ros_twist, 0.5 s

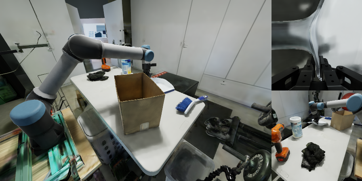R 755 -90 50, -20 -26 -94, -17 -94 30, 7. Camera 138 -602 447, 58 62 -53, 72 -69 -2

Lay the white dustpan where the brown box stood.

twist: {linear: {x: -0.008, y: 0.008, z: 0.043}, angular: {x: 0.00, y: 0.00, z: 0.35}}
gripper: {position: 0.000}
